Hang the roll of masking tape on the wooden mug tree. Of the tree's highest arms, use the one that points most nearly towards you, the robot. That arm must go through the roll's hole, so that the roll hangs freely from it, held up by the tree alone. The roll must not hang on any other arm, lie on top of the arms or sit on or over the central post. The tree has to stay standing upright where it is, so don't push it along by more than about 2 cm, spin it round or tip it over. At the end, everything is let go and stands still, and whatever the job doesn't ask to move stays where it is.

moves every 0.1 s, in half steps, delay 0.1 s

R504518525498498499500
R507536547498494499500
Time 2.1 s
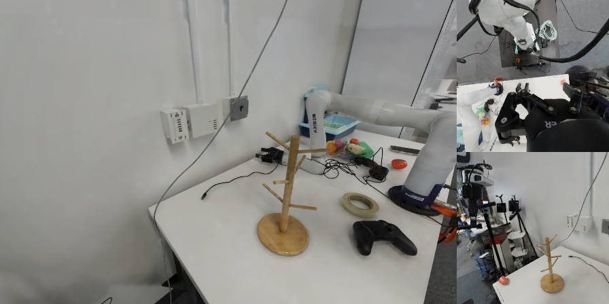C527 R588509282528595487418517446087e666446225

R512552572496492501500
R510546565497492501500
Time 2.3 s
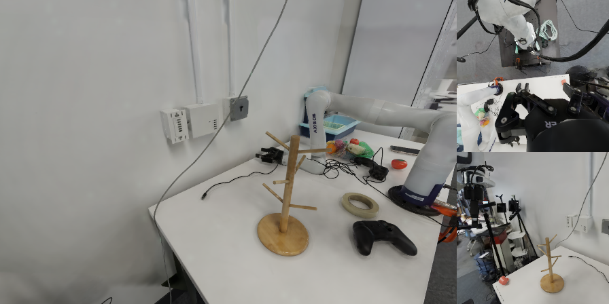C527 R588511284528595487418517445087e665446226

R512550570497492501493
R512550572497490501493
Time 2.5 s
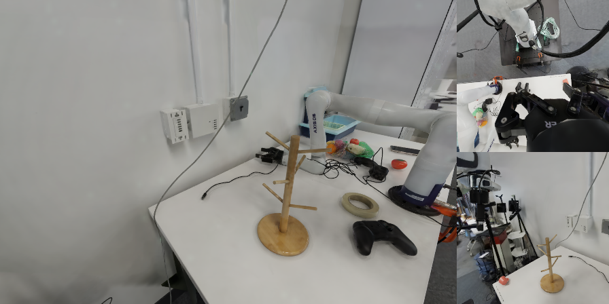C527 R589515289529595486419516444086e664446228

R514556578497488501495
R512544563499490502500
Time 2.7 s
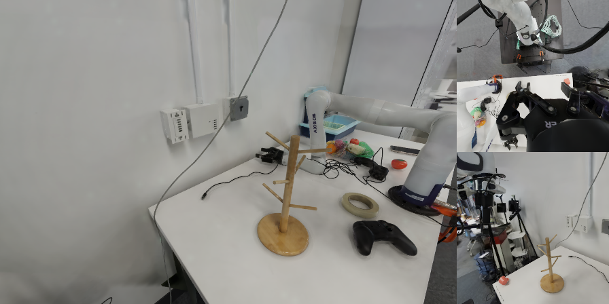C527 R589519293529595486420515442079e662445231

R513546568499490502500
R512548570499488502500
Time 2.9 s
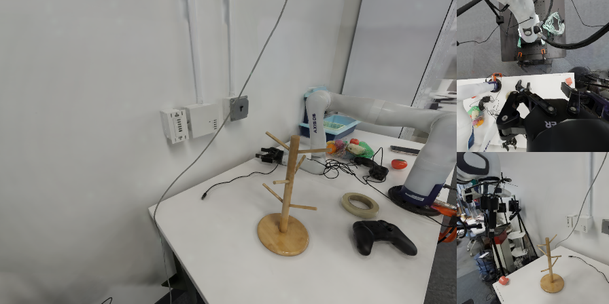C527 R590523298529595485421515441080e661445233

R516554579497488501500
R512544563498490499500
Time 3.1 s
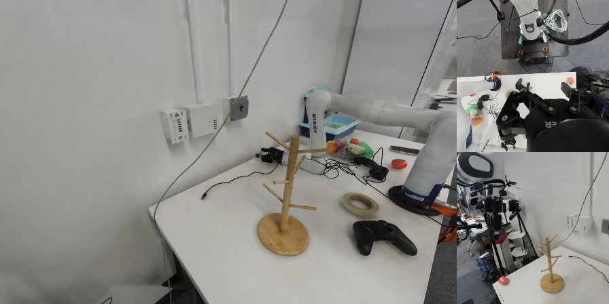C527 R591526303529595485422514439080e659445235

R514548566498490499493
R512550572500490500493
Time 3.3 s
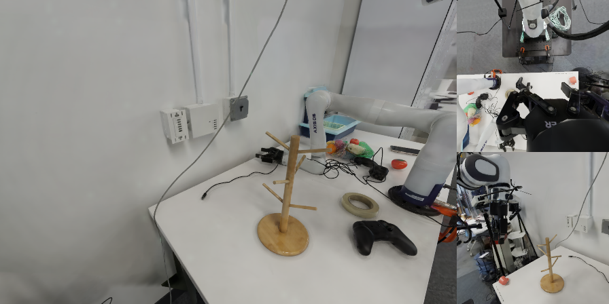C527 R592529306529594485423514438080e658445237

R513554580499488502494
R512542565499490502500
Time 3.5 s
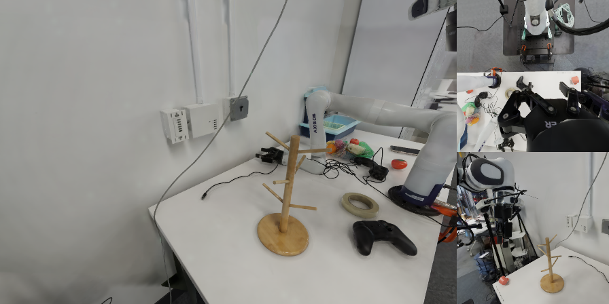C527 R592532310530594485424513436073e656445240

R513546568497490501500
R512548572497488501500
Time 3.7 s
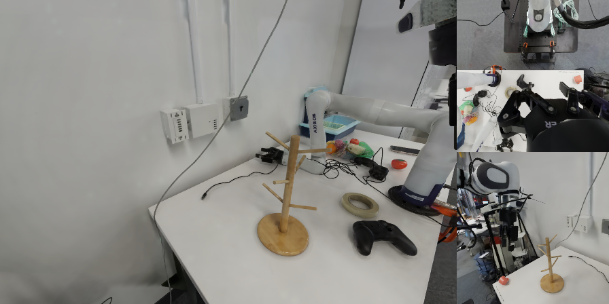C527 R594537316530594484426512434073e654446243

R511554580497488501500
R509540566498490499500
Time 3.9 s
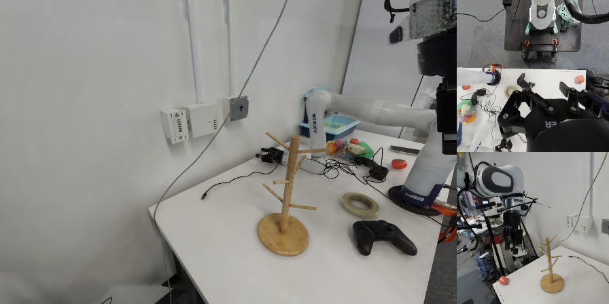C527 R595541320530594484427512433073e653446246

R508544570498490499493
R508546577497490501493
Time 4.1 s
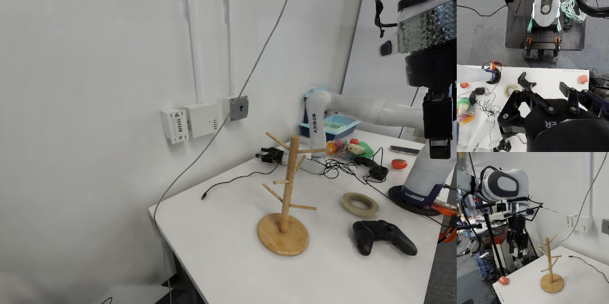C527 R596545324530594484428511431072e651447250

R510552584497488501494
R508540570499490502500
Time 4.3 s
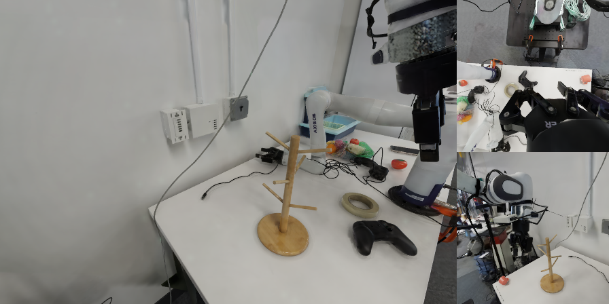C527 R597549328530594483429510430065e649447253

R509544573498490499500
R509548575498488499500
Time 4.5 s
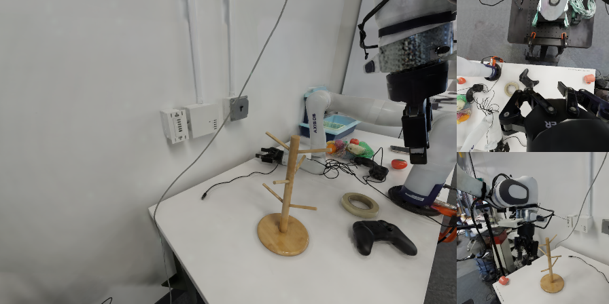C527 R598553332530594483431510429065e647449256

R510556584497488501500
R506544570499490502500
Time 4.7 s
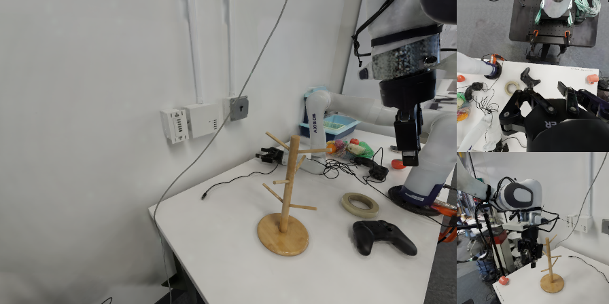C527 R599556336531594483432509427065e646450260

R509548573497490501493
R511550575498488499493
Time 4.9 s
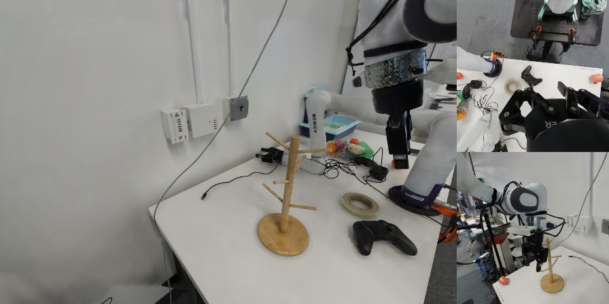C527 R599559340531594483433508426065e644451263

R512556582498488499495
R509546568500490500500
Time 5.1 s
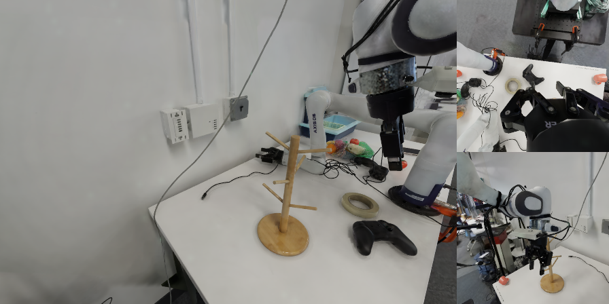C527 R600564345531593483435508425058e642453267

R511552569497490501500
R511554573497488501500
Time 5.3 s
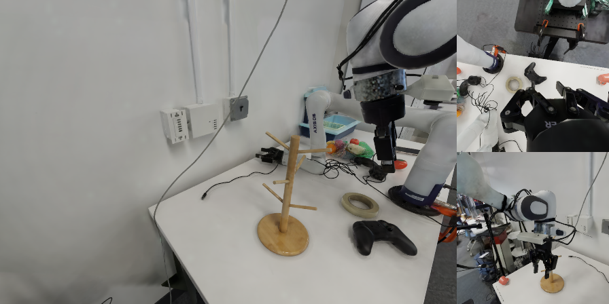C527 R601568349531593482436507423058e641455271

R515560581497488501500
R511548567500490500500
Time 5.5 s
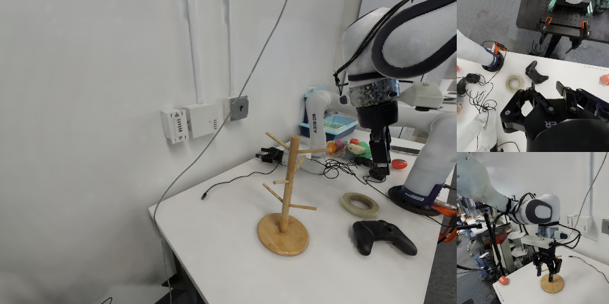C527 R602572353531593482438506422058e640457275

R513554568500490500494
R512558570498488499494
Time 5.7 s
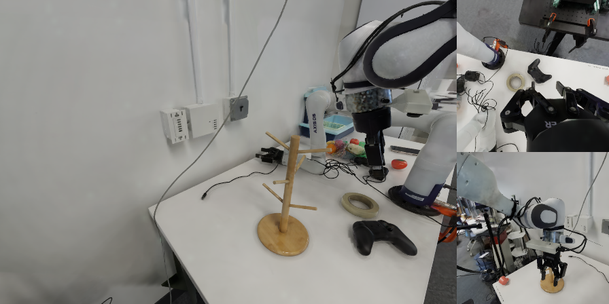C527 R604577357532593482439505421058e638460278

R515566575498488499495
R512552565498490499500
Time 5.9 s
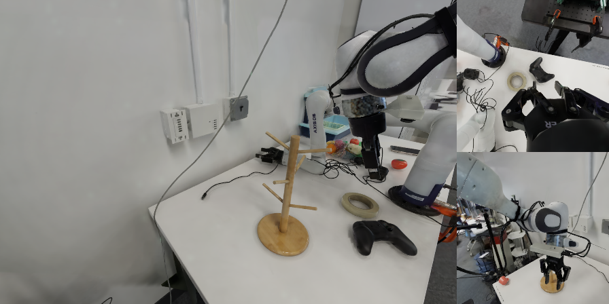C527 R605581360532593482441505420052e637462282

R514558566497490501500
R516562566499488502500
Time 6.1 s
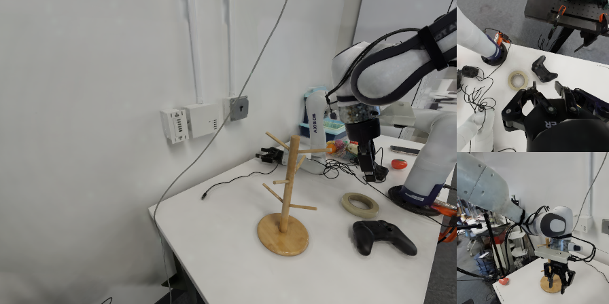C527 R606585363533593481442504419052e636465285

R520570572499488502500
R516556558500490500500
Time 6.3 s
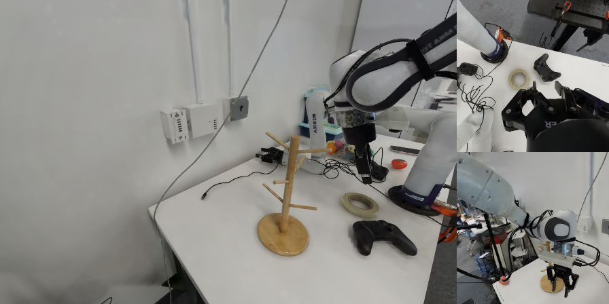C527 R607590367532593481444503418052e635468289

R519562557498490499500
R519568555498488499500
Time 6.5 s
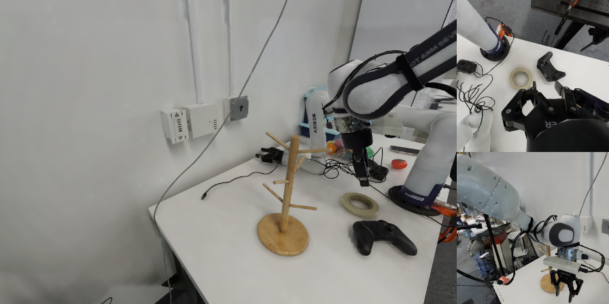C527 R609595370533593481445502417052e635472292

R521572558498488499500
R517562550500490500500
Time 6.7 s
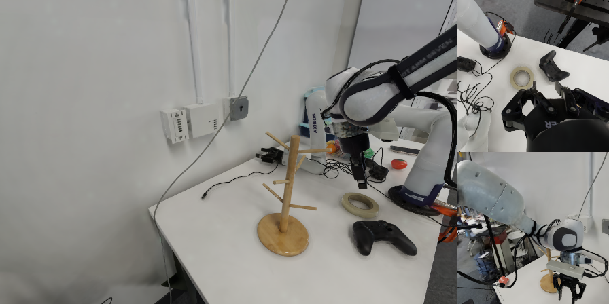C527 R609598372533592481446502416052e634474294

R518558542500490500500
R516550533499490502500
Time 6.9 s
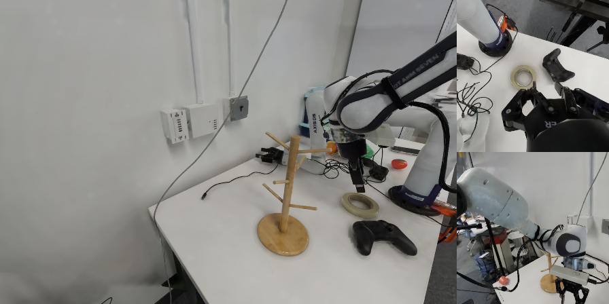C527 R611604375534592480448501415052e633478298

R514542526499490502500
R515536524502492501500
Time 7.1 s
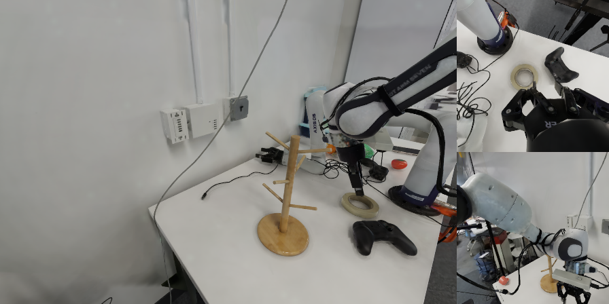C527 R612608376534592480449500414052e633481299

R513530523502492501500
R512524521502494501500
